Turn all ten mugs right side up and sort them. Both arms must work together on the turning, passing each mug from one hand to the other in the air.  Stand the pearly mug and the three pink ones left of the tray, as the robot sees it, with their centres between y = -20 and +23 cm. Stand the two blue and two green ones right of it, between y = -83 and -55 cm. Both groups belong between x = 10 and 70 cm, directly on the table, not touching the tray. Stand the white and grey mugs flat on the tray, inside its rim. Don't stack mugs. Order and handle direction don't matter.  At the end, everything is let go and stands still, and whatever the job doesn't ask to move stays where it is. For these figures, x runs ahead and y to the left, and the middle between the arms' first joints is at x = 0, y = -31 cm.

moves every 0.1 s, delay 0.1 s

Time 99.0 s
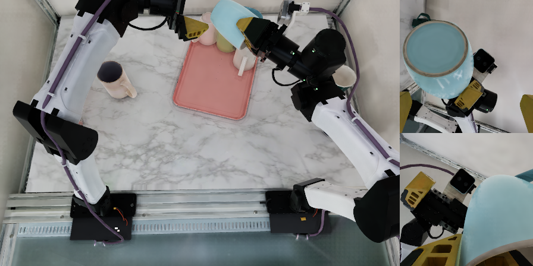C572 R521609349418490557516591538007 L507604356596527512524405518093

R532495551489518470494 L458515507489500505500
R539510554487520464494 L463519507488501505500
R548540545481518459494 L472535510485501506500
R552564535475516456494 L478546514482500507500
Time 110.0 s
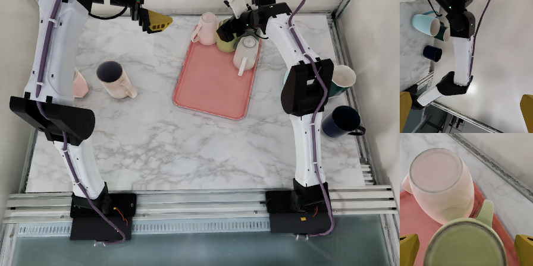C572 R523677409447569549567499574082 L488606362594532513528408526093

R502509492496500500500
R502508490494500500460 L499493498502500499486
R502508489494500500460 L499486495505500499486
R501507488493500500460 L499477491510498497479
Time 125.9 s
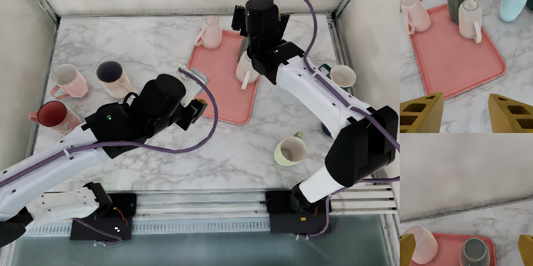C572 R538634384515533593598505482088 L496639319548561564578504437037

R437559534492509498500 L438459524519500485500
R439569532489508496500 L440461524519502485500
R452579528488507494500 L440464527519503485500
R465586524487505492500 L440466528520504486500
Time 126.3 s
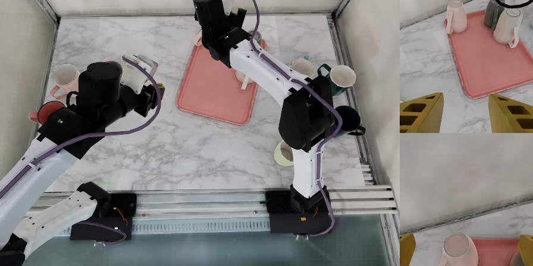C572 R513644398517534593597510479088 L469638329544554572585502447037

R486577512487505491500 L438462526523503487500
R499565505488504490500 L437457524526503488500
R506545498490504491500 L443458520525502491500
R506531497493503492500 L449463519523501494500
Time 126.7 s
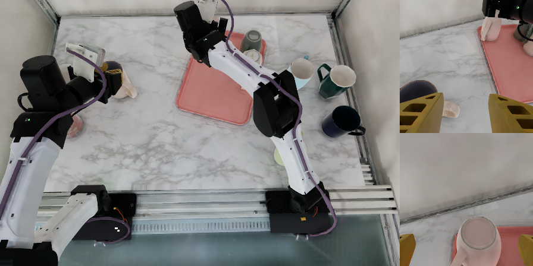C572 R505660403519539590597507477088 L441638339540544581590495458037

R506527496494503493500 L470469512519502497500
R506529496493502493500 L485473506516503500500
R506530496493502493500 L498471501515504502500
R506530496493502493500 L503471500514504502500
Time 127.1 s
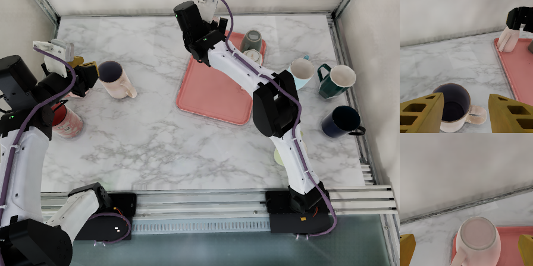C572 R506660403520539590597507476088 L428638343538537585592492462037

R505529496493502493500 L503472500513504502500
R504526496494501494500 L502473500512503502500
R503517497495501496500 L502474500512502502500
R501505498 L502474500512502503500
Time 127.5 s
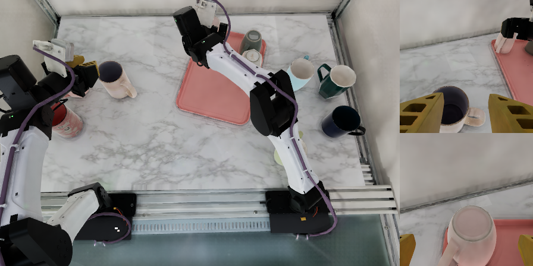C572 R507667403523542588597501474088 L428637343540535584591493460037

L501475499511502503500
R499497500 L501479498510501502500
R498496501 L501483498507501502500
R498496501 L501490499504500501500
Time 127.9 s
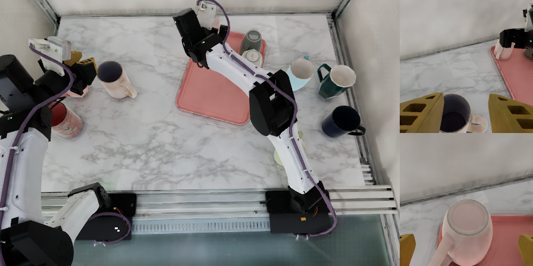C572 R508668402524544586596498474088 L429632343541529586591497458037

R498496501 L500498500
R499497501
R499498501
hold
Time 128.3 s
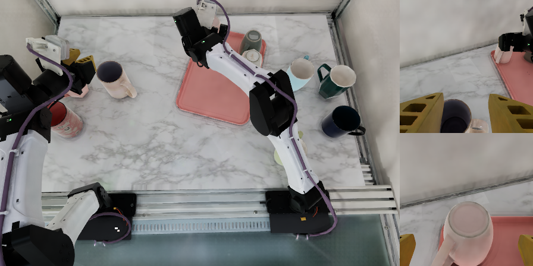C572 R507667402524544587596499474088 L429630343541527587590499457037

hold
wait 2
R501503505501499500500
R502505510
R504512517502499501500
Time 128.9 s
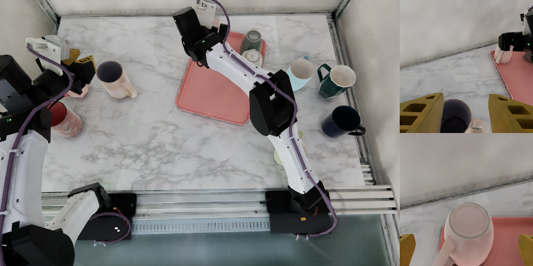C572 R507667402524543587596499474088 L429630343541527587590499457037

R506517523502499502500
R507522526502498501500
R510525530
R510523527
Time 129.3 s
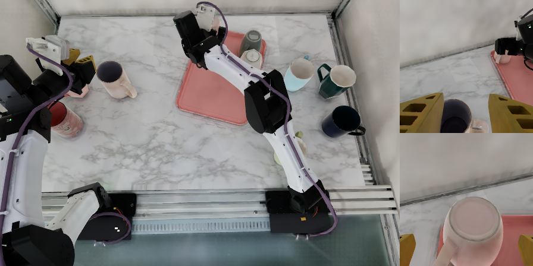C572 R508675406525543587596499473088 L429630343541527587590499457037

R507520524501497501500
R503511517501497501500
R500502513502497502500
R499497509502496502500
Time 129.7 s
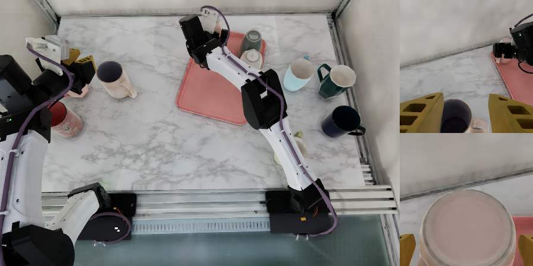C572 R511683411527544586596497472088 L429630343541527587591499458037

R499495508502496502500
R500495508501496502500
R500496507501497501500
R501496507501497501500
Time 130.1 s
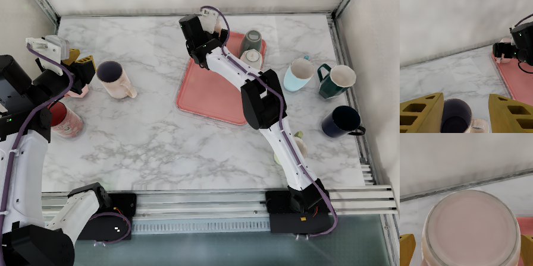C572 R510683412526544586596498472088 L429630343541527587591499458037

R501496507501497501500
R501497506501497501500
R501497505
R500498502
